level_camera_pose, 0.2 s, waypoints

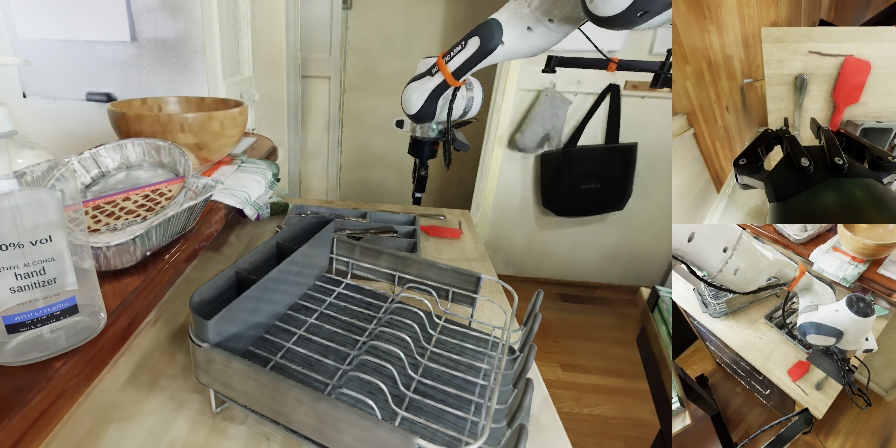R 227 402 1032, -1 100 1, -12 1 -99, 40. Camera 451, 1 43 90, 100 -3 0
R557600508499600501488501401040

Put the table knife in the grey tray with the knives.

R557600507500600500487500401041
